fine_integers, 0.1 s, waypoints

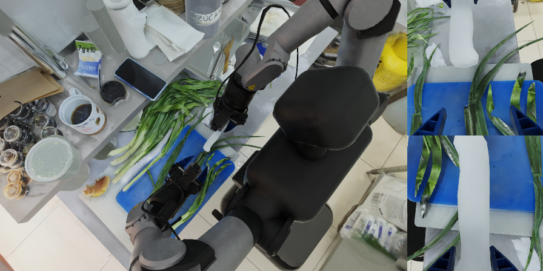R 241 26 197, -4 37 -93, 100 8 -1, 30. L 217 187 184, 8 -82 -56, -100 -5 -7, 56. Camera 126 262 1019, 17 -19 -97, -75 -66 0
24081,2554,19710,-19181,-20843,-3667,3001,21747,18653,18375,16668,-16541,9570,5553

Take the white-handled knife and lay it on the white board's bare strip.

24052,2589,19680,-19131,-20960,-3674,17,23238,13547,21486,15918,-14371,10501,5604
